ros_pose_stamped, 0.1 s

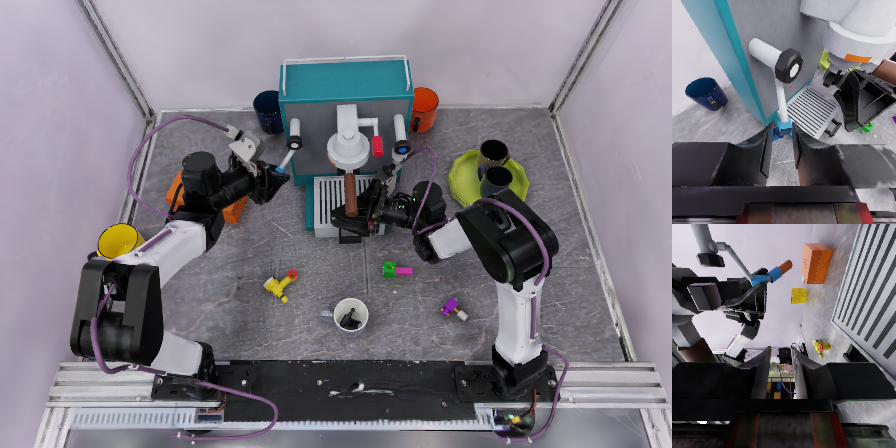R 316 30 140, 24 97 0, -1 0 -100, 32. L 398 155 183, 69 -70 -19, -71 -71 2, 27. Camera -162 11 952, 49 3 -87, 1 -100 -2
right_pose: {position: {x: 0.3162, y: 0.0299, z: 0.1396}, orientation: {x: -0.701, y: 0.089, z: -0.084, w: 0.703}}
right_gripper: {position: 0.0321}
left_pose: {position: {x: 0.3977, y: 0.1550, z: 0.1835}, orientation: {x: 0.716, y: -0.290, z: 0.583, w: 0.250}}
left_gripper: {position: 0.0271}

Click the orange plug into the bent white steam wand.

right_pose: {position: {x: 0.3163, y: 0.0298, z: 0.1399}, orientation: {x: -0.700, y: 0.088, z: -0.085, w: 0.703}}
right_gripper: {position: 0.0324}
left_pose: {position: {x: 0.4050, y: 0.1592, z: 0.1932}, orientation: {x: 0.664, y: -0.386, z: 0.556, w: 0.319}}
left_gripper: {position: 0.0257}
